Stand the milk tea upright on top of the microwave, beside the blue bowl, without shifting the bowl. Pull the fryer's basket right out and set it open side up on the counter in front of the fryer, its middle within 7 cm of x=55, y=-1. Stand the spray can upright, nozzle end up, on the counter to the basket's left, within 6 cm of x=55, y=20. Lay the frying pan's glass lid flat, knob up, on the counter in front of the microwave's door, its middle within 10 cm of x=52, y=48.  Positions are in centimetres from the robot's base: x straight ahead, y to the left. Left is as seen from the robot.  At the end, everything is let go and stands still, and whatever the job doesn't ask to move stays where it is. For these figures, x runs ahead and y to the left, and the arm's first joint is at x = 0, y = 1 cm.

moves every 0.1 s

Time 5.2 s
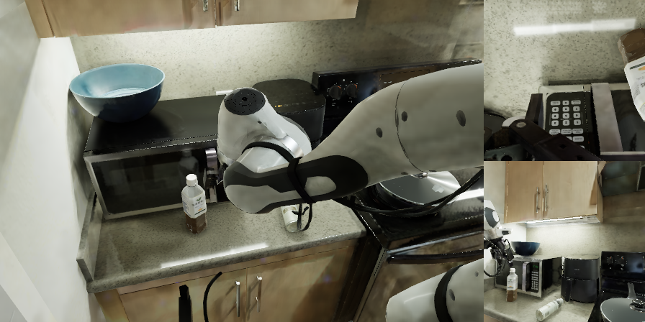C537 R493643412494591540402501481088e580546309

R423495524508498503500
R434496522506498503500
R443496520505499504500
R457497517503499503500
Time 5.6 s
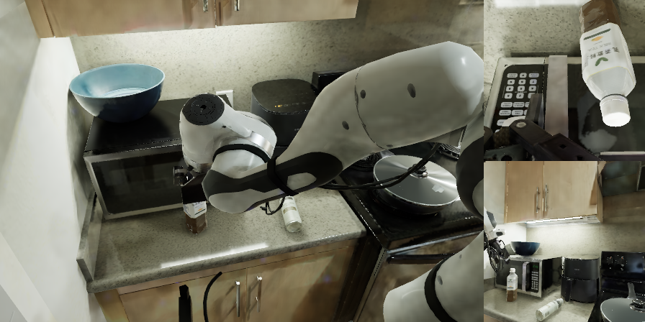C537 R477642416492588547402502479088e575546322

R468497513502500502500
R480497510
R488497507
R494496506
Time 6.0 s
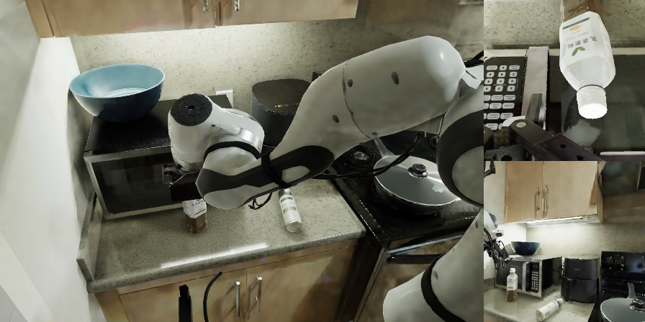C537 R470642418489587548402500478088e573547330

R497496505
R498496504
R499497504
R499497503
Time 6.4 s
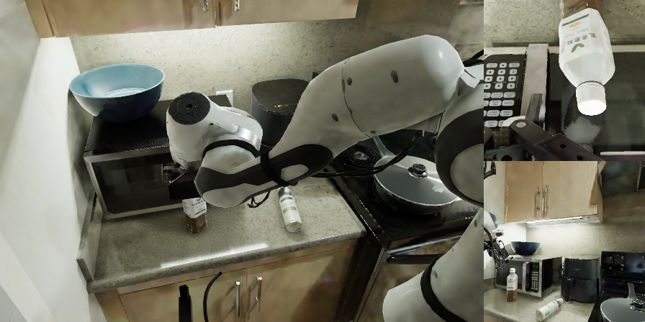C537 R469641419490587548402500479088e573547331

R499499502
hold
hold
hold
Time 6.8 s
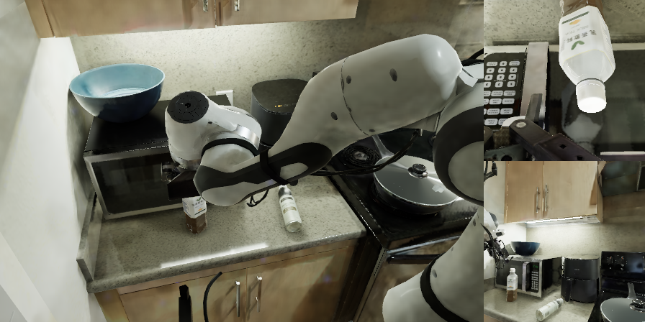C537 R469641420490587548402500479088e573547332

hold
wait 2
R499504507
R497509513
R495515522
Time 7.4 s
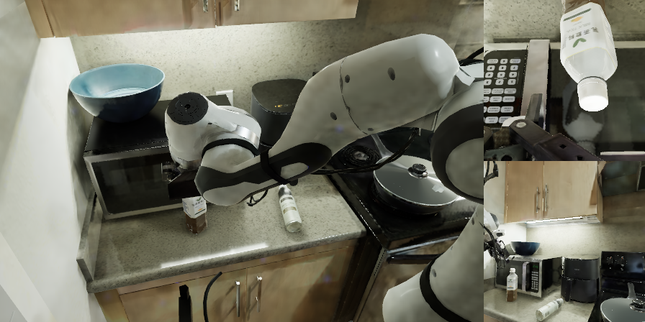C537 R469642421491587549402501479088e572548334

R493521527
R491524531
R490526532
R491520523
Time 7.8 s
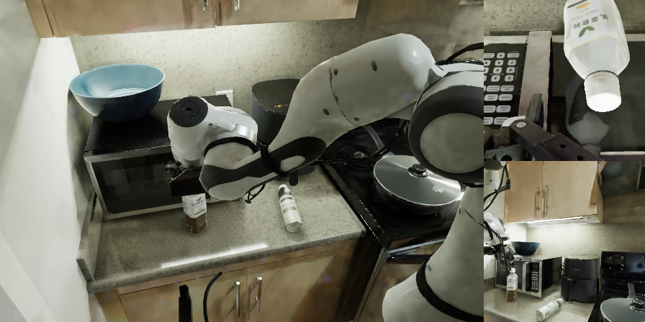C537 R468648430491586549402501479088e572550344

R490519519
R490517515
R491516513
R492516511
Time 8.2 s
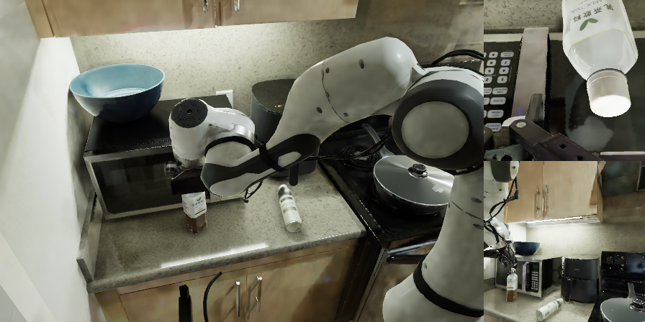C537 R467652435490587548402500479088e571553352

R493515509
R494513507
R495512505
R495510504
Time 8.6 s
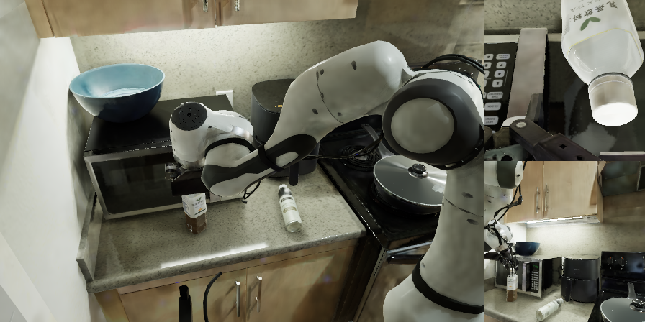C537 R466656438490587548402500479088e570555356

R495510504
R495510504
R496508503
R496506501500499500460
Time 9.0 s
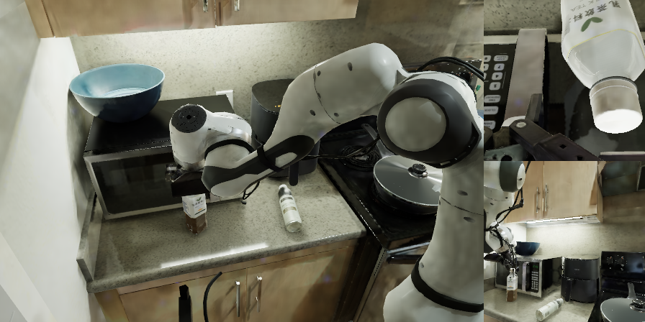C537 R466658439490587548402500480088e569556358

R496504500500499500460
R497503499501499500460
R497502498501499500460
R497502498501499500460
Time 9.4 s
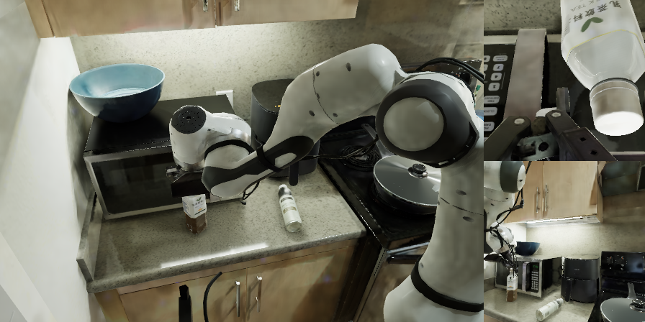C537 R465659439490587548402501479050e569557358

R497501498500499500460
R498500499500499501460
R499500500500500501464
R500500500500500501468
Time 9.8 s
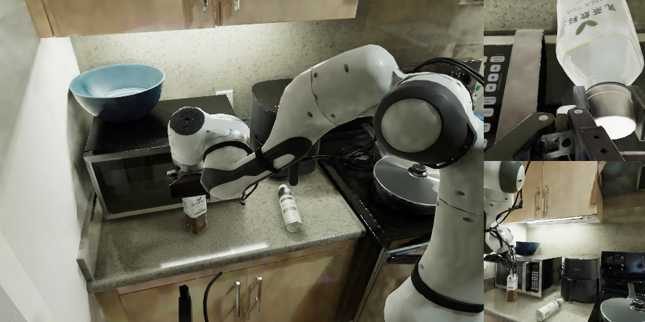C537 R465659439490587548402501479032e568557358

R500500500500500501468
R500500499500500501468
hold
hold
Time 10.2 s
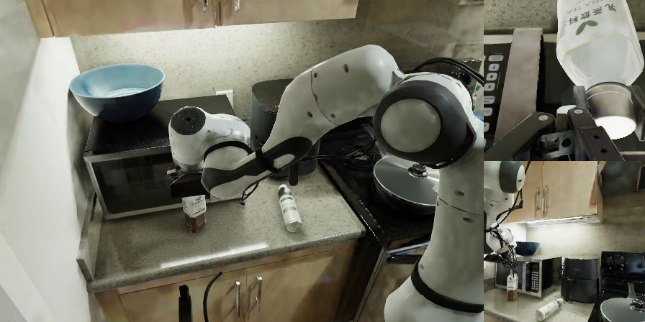C537 R465659439489587548402500479032e568557358

R501500498
R501500498
R501500498
R502500498
R502500498
R502500498
R502500499
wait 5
R501489499
R501477499
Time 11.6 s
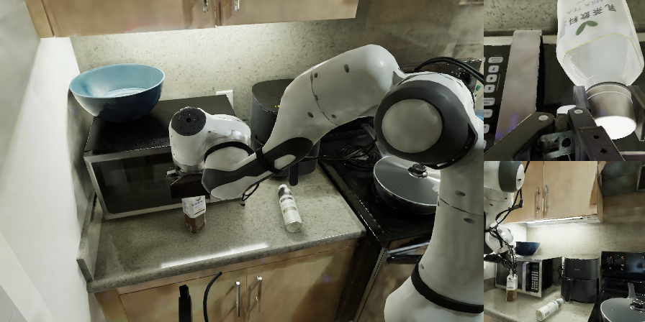C537 R465658439489587548402499479032e569556357

R501453497500501499490
R501432496
R502416495501501498490
R502409494
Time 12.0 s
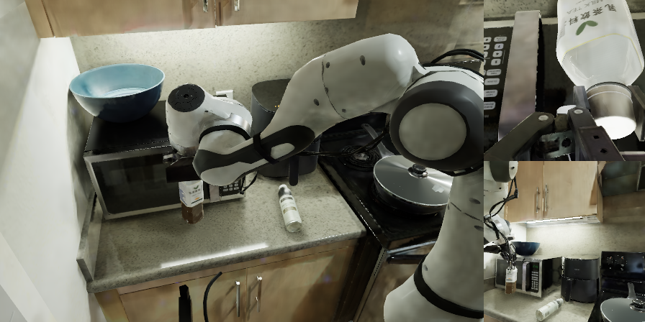C537 R464643437489587548402498482032e570552349

R502408494
R502410494500500497490
R502412494
R501414494499500498490
